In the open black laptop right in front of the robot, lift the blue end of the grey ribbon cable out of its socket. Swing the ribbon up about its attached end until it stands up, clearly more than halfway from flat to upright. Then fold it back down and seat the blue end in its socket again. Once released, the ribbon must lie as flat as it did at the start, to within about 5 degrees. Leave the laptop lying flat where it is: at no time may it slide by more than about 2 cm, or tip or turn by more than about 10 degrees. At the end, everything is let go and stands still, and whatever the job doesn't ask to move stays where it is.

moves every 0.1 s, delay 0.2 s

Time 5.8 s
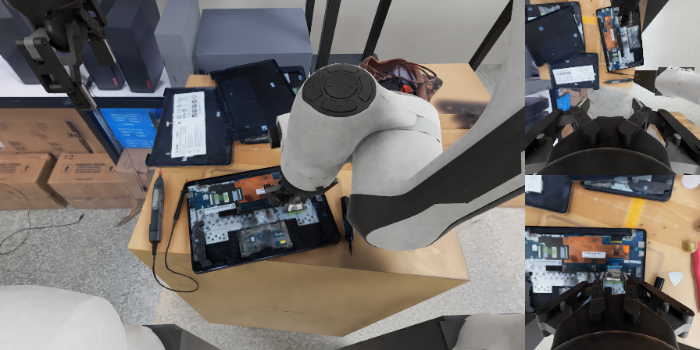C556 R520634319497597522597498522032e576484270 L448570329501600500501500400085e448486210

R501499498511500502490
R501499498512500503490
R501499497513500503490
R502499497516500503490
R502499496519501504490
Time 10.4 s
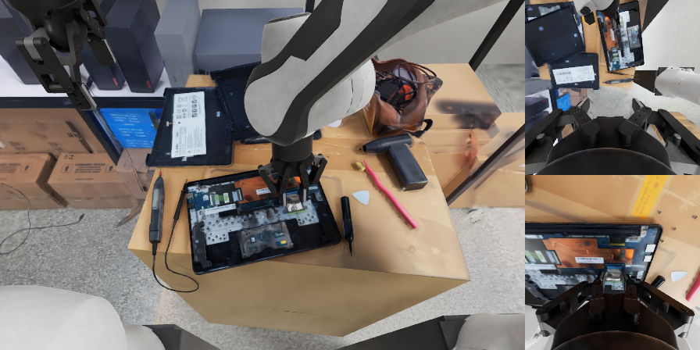C556 R519637321508594467597500522032e572491285 L448570329501600500501500400085e448486210

R500500499500500500517
R500500499500500500517
R500500499500500500517
R500499500500499500509
R500495502
R500490504
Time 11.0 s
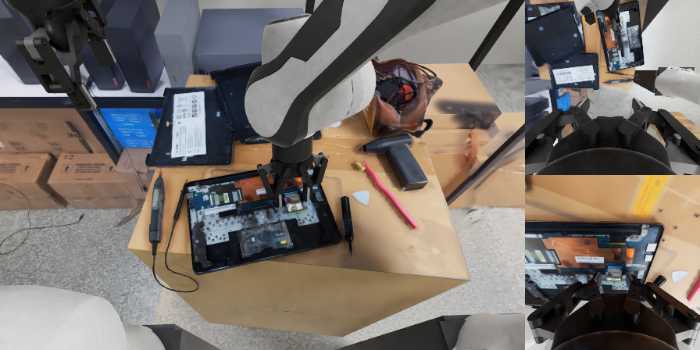C556 R519637321508594467597500522049e573491285 L448570329501600500501500400085e448486210

R499481506
R499474508
R498471510
R499471510
R499478507
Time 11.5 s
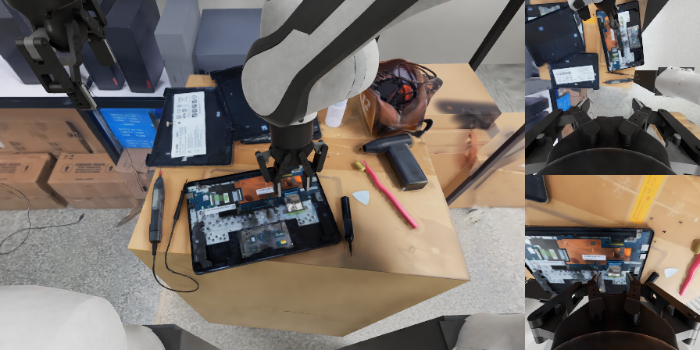C556 R518627325507594467597500523049e575489282 L448570329501600500501500400085e448486210

R500484505
R501493502
R501498501
hold
hold
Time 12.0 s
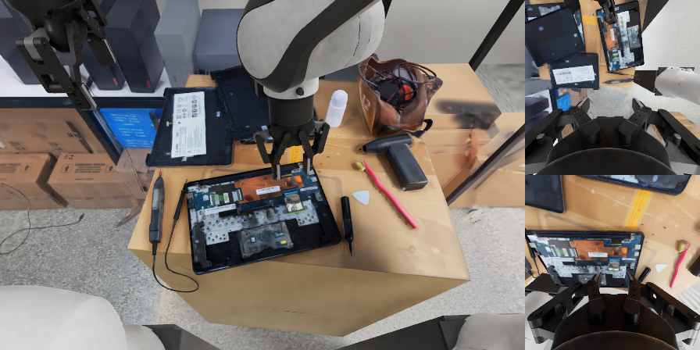C556 R518621327507594467597500523049e577487279 L448570329501600500501500400085e448486210

hold
hold
hold
hold
hold
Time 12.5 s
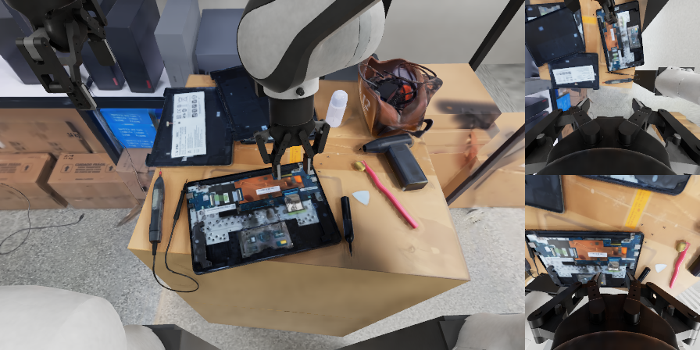C556 R518621327508594467597500523049e577487279 L448570329501600500501500400085e448486210

hold
hold
hold
hold
hold
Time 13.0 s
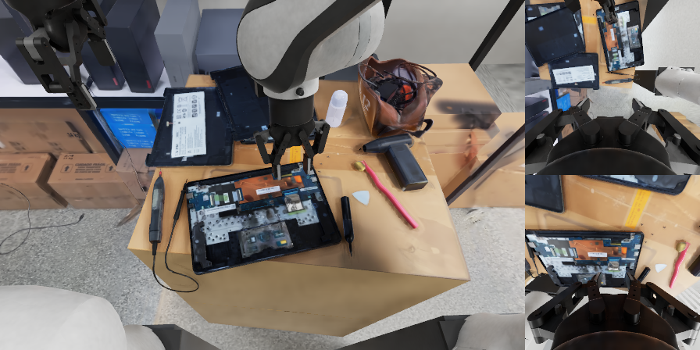C556 R518621327508594467597500523049e577487279 L448570329501600500501500400085e448486210

hold
hold
hold
hold
hold
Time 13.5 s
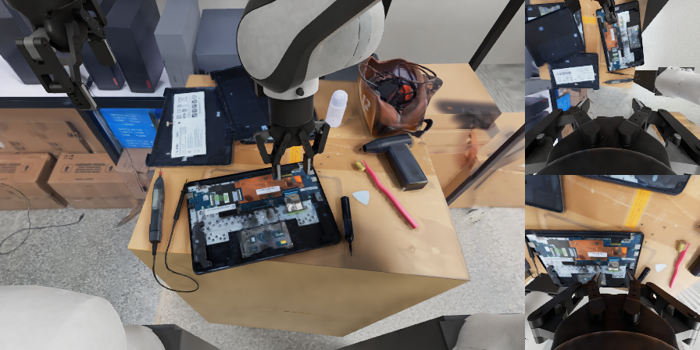C556 R518621327508594467597500523049e577487279 L448570329501600500501500400085e448486210

done
